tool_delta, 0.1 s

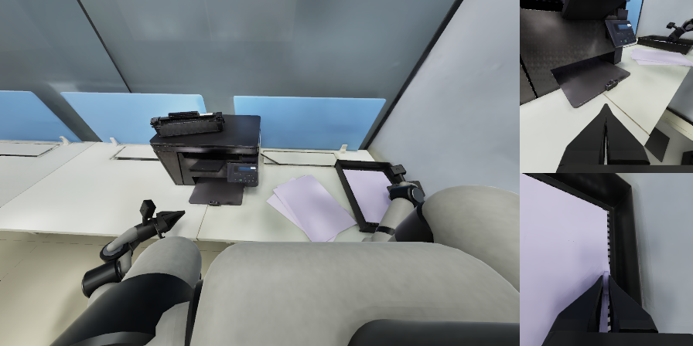R 633 532 411, 45 69 57, 87 -48 -9, 8. L -291 496 275, 67 26 69, 72 -1 -69, 0. Base. Camera 564, 0 71 70, 100 0 0

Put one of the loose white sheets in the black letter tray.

R502503499499500499492 L500500500500500500500
